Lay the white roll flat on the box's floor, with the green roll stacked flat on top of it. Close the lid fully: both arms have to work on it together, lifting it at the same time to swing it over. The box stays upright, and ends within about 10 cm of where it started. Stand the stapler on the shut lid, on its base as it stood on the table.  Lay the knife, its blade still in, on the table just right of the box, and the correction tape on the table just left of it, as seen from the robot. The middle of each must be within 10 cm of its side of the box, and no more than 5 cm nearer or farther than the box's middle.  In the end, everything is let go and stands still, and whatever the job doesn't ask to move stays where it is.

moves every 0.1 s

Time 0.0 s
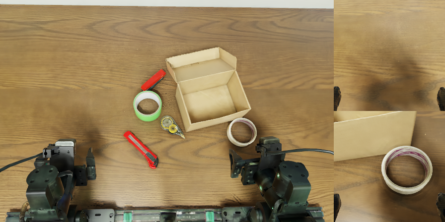C571 R559670283485561578599507514092 L437668281492560580599510502092

R502500501498502500500 L503500501499502500500
R503499502495503500500 L506499503498504501500
R507498505490507500488 L513498507496509502494
R510492509487510500488 L519494511496513502494
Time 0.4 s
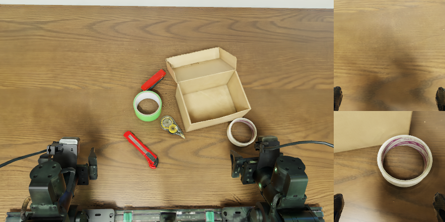C571 R560673282488569571599507510084 L439670282496564577599510497088

R512484513487513500486 L525490514494517504491
R514480516487515500491 L530485518494521504494
R515481516486516500487 L533484519494523504492
R515481517486516500490 L534485519494524504494
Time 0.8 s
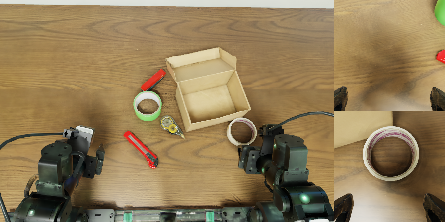C571 R563671284497583555600507496065 L447669287507572569596513476077

R515483517486517499486 L536485519494526503491
R516484517486517499491 L537484520494527503494
R517484517487517499488 L538484520495527502492
R516484517488516499492 L540483521495528502494
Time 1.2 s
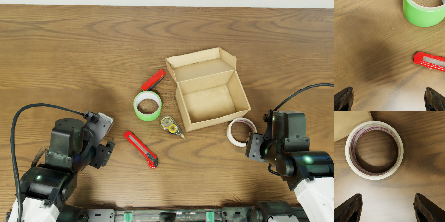C571 R567670287505594534598502481048 L457668292519581555587512452066

R512486515492513499494 L540483521495527501491
R509486514497510499500 L540484520495527501494
R507488511501507499500 L539485518495527501491
R505490510502505499500 L538486517494527501494
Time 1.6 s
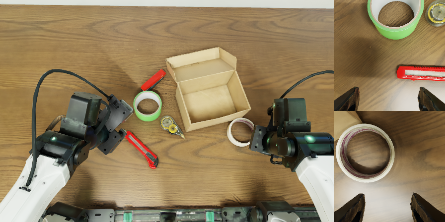C571 R569669288508596526596499473045 L467666298528587540572508431055

R504490509503504499500 L529488513497521500500
R504490509503503500500 L527488512498519499494
R503490509503503500500 L525489509498517499494
R503490509503503500500 L525489511498517499500
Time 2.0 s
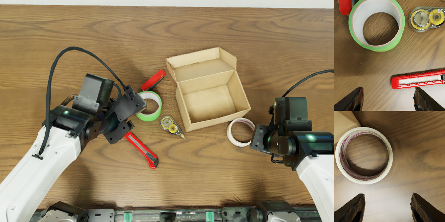C571 R570668289509596527596499472045 L474664302532590529559505420048

R502493506 L522490509498514498500
R501497503 L519491508499512498500
R501498501 L518491506499511498500
L517492505499510498500
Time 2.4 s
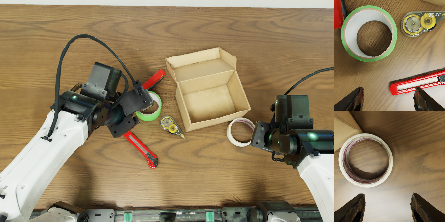C571 R570667290509595528595500470045 L477663304533592522552502414048

L517492506500510498500
L514493505500508498500
L513493504500508498495
L514493504499508498495
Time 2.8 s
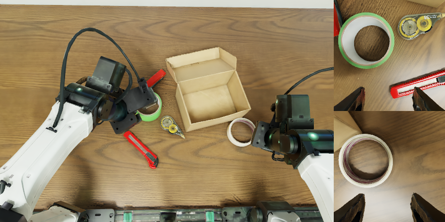C571 R570666290509595528595500470045 L479663305534592519547501412045

L513493503500507497500
L511494503501505497500
L509494501501504497500
L509494502501503497500
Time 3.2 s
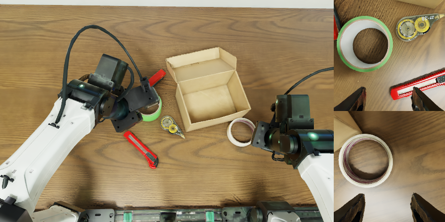C571 R570666290509595528595500470045 L480663306534592517545500410044

L509494501501503497500
L509494502501503497500
L507495501501503498500
L504497501
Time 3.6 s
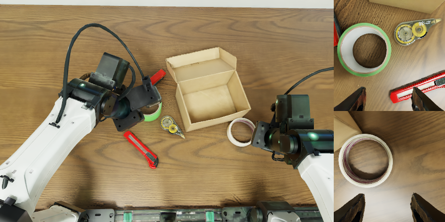C571 R570666290509595528595500470045 L482661306537591518542500409044

L502499500
hold
hold
hold
R502509505 L506508502
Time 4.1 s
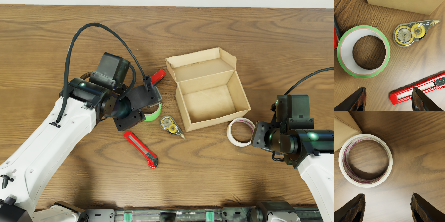C571 R570666291509595529595500470045 L483661306537591517541500409044

R504518509 L512516504
R505530512 L519526508
R505541508497498500500 L519533509498497501500
R505545502495497500500 L517537507496496502500
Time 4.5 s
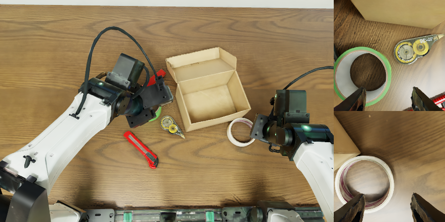C571 R573673298510594532595501468045 L491668310540590518538502407044

R502545496494497500500 L507541502496495502500
R499544492495497501500 L500543500497494503500
R497543489495497501500 L494543495497495503500
R497541487495497501500 L492542493496495504500
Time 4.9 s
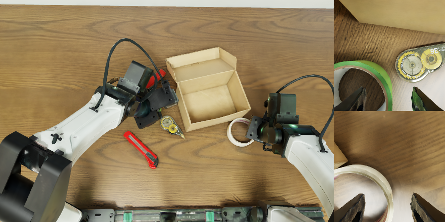C571 R574685300511594532595500468045 L494679312540590518539501408044

R497529486495497501500 L491530492496496504500
R496519486496498501500 L491519493497496503500
R497511489497498501500 L492511495498496503500
R497510490497498501500 L492509495498496503500
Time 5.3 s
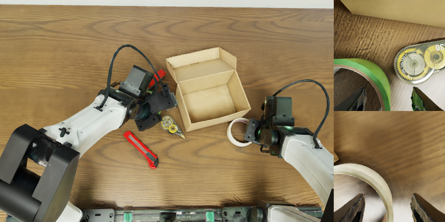C571 R574688299511595530595499469045 L494683311540590517539500408044

R497510489497498501500 L492509495498496503500
R497510489497498501500 L492509495498496503500
R497508491498498501460 L494507496499497502460
R498504495499498501460 L496504498500498501460
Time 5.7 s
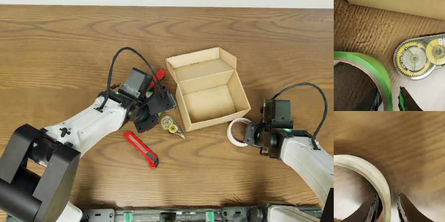C571 R574690297510595528595499470015 L493684311538591517541500409015

R498502498500499501480 L498502499500499501480
R499501499500499500492 L498502499499499501490
R499501499500500501492 L498502499500500501490
R499501499499500501492 L498501499500500501490
R500488494 L498492499
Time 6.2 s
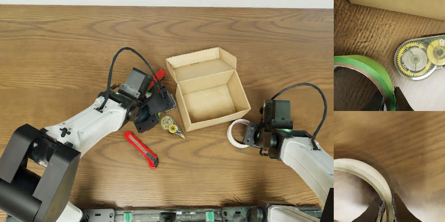C571 R573690297510595528595499470009 L493684311538591517542500409010

R501475491 L499482498
R502453491502495500492 L500462500
R504434502506490499492 L503442506503500498490
R504422513509486499492 L508429515507500496490
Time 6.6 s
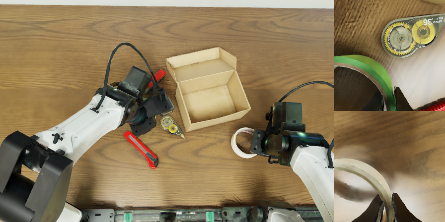C571 R574679288507598521597498474009 L489679306532594509543494410011

R503419517510484499492 L512424521510501494490
R500428516509485499492 L510444518509501494490
R499436515508486499492 L508464514508501495490
R498441513506487500492 L506476509506501496490
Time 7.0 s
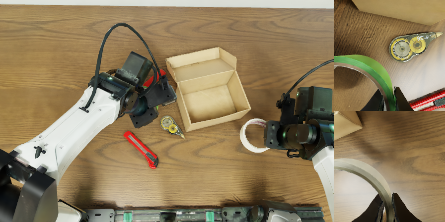C571 R574659290503597525599499488009 L491668308534593512543497410010

R499457511506491500492 L505478508506501496490
R493461518506490500492 L505478509506501496490
R487462520504489500492 L505478509506501496490
R484457525504487500492 L505480508505501496490
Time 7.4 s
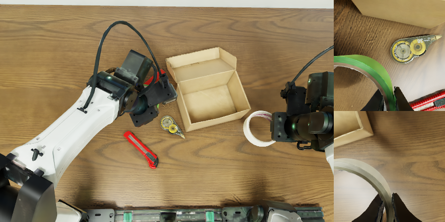C571 R572649294500597526600500498009 L492665310535593515542499409010

R477467530504487500492 L504486506504501497490
R472478533504488500492 L502493502
R468486534503489500492 L501498500
R479487526504493500492
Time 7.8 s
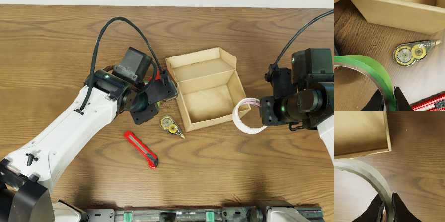C571 R564645303496597525599500513009 L492663310536592517542500409010

R479487528505495500492
R476489531505495500492
R470490538504493500492
R480491527503496500492
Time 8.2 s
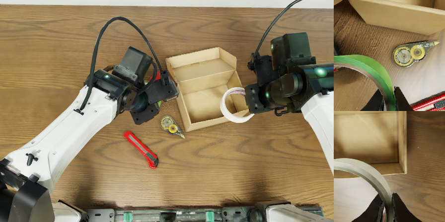C571 R556646311494597525598501522009 L493662310537591517541500409010

R481492527504497500492
R480492527505497500492
R478493530505496500492
R481494525504497500492
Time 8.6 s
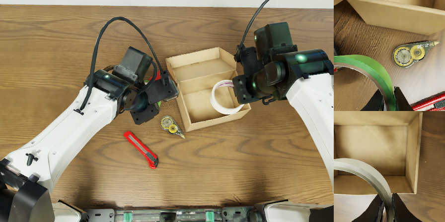C571 R550648317492597524596501528009 L493662310537591517541500409010

R485492522504498500492
R488493518505499500492
R490494516505499500492
R492496513504499500492
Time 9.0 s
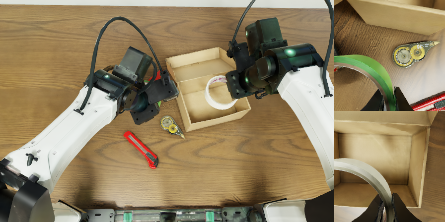C571 R547650321491596526595501530009 L493662310537591517541500409010

R493497511
R493498510
R493499509
R493500508502499500492
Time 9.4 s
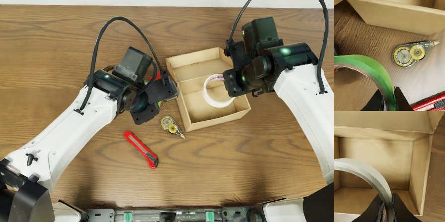C571 R546651323491596527595500531009 L493662310537591517541500409010

R495500506
R496499504
R496497503
R496497503
R496497503
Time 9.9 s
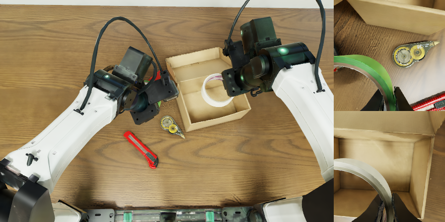C571 R545652324491596527595500532009 L493662310537591517541500409010

R497496503
R498496503
R499495504
R500495504
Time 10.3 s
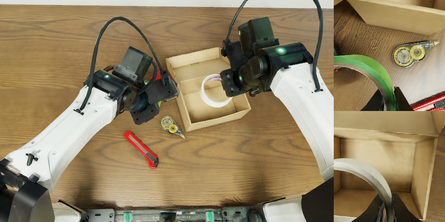C571 R545652324490596526595500532009 L493662310537591517541500409010

R500496503
R501497502
R501498501
R500498501
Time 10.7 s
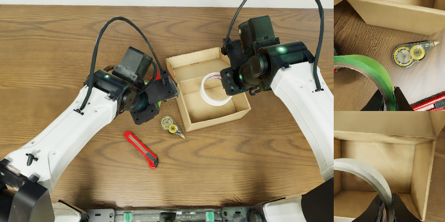C571 R545651324490596527595500532009 L493662310537591517541500409010

hold
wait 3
R497511500
R494523501
R494539497
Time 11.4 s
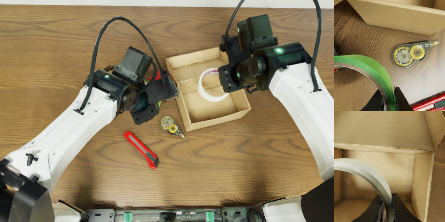C571 R543652328489594533595500532009 L493662310537591517541500409010

R496553490495499498492
R499546488494500498492
R501545488494500498492
R502546491495500499492
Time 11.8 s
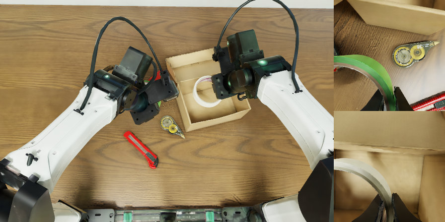C571 R541664328489594533595500532009 L493662310537591517541500409010

R503539490495500499492
R502541489493500498492
R501540495495500499492
R501541495496500499492
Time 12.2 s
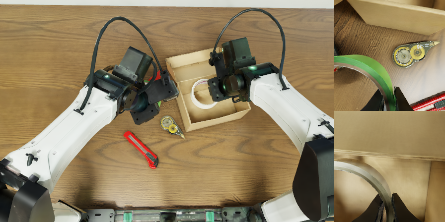C571 R541674330489594533595500532009 L493662310537591517541500409010

R503542490494500498492
R503536487494500498492
R503532488495500499492
R503525487495500499492
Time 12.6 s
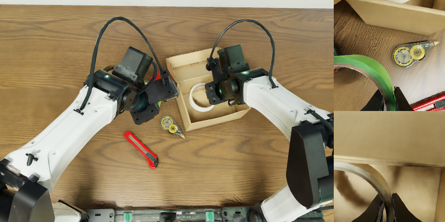C571 R541682331490594531595499532009 L493662310537591517541500409010

R503518486495500499492
R503514487496500499492
R503512487496500499492
R503512487496500499492
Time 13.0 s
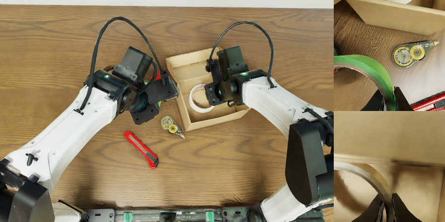C571 R541683330490595531595500532009 L493662310537591517541500409010

R503512487496500499492
R502509490497500499521
R501505495498500500521
R500502498499500500515
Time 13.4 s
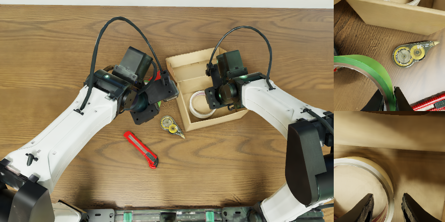C571 R541685328491595528595500532028 L493662310537591517541500409010

R500502499
R501502499
R501502499
R500490499
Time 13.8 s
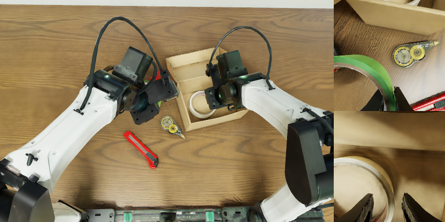C571 R541685327491596528595500532029 L493662310537591517541500409010

R500477499
R500458502502501500500
R497437512507501502500
R498419517512502503500
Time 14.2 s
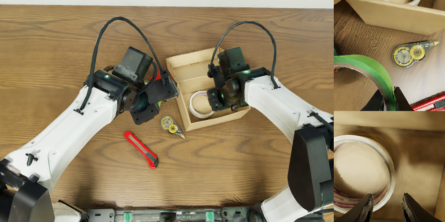C571 R542679323493598520595501532029 L493662310537591517541500409010

R501412518513503503500
R513415513512504503505
R524421509511505503505
R534440506511505502505
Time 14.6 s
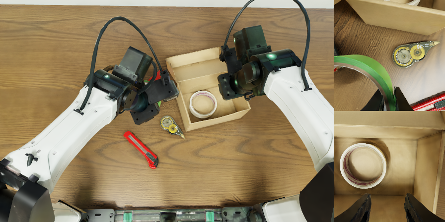C571 R547657324493596526596500526034 L493662310537591517541500409010

R534457505511503502500
R529470501508500502500
R523477499506498502500
R515480498505497501500
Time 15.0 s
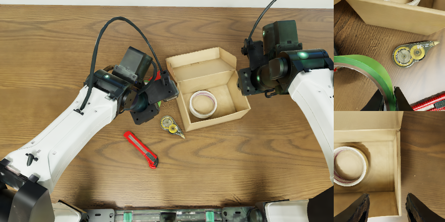C571 R557652325494595532598499522036 L493662310537591517541500409010

R508487498505497501500
R505492498504497501500
R504496498504498502500
R504497499504498501500
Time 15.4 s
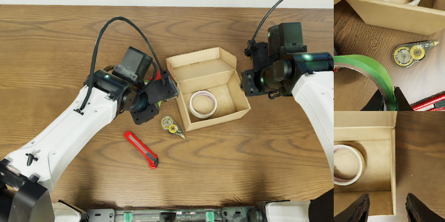C571 R559653325493595532597499523036 L493662310537591517541500409010

R503497498504498501500
R503496499504498501500
R504496499504498501500
R503493500504498501500
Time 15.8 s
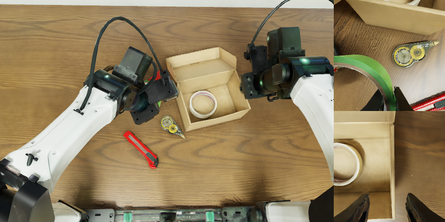C571 R559656324493595532597499523036 L493662310537591517541500409010

R502490500504498502500
R501488500504499502500
R501488500504499501500
R501488501504499501500
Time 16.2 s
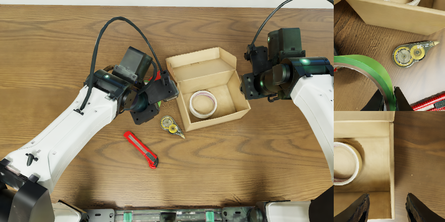C571 R559656324493595532597500523036 L493662310537591517541500409010

R501488501504499501500
R501490501504499501500
R501493501
R500497500
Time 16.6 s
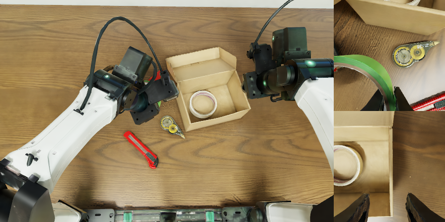C571 R560653324492593535597500524036 L493662310537591517541500409010

hold
hold
hold
R499507506
R498513513
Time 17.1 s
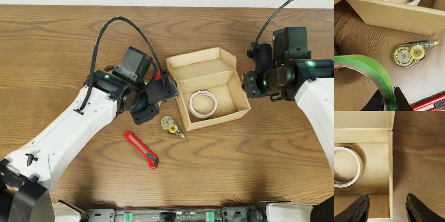C571 R560653326492592537597499524036 L493662310537591517541500409010

R497525519
R495539521496500500500
R496536513494500500500
R497534503494500500500
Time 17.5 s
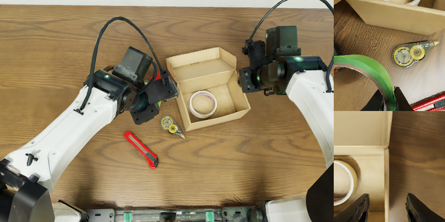C571 R559660332491592538597499524036 L493662310537591517541500409010

R497530500496500500500
R497531499497500500500
R497532497495500500500
R497525496495500500500
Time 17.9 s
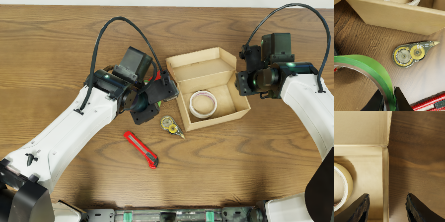C571 R559667332491592538597499524036 L493662310537591517541500409010

R497517497496500500500
R497512498497500500500
R498511499497500500500
R498511499497500500500
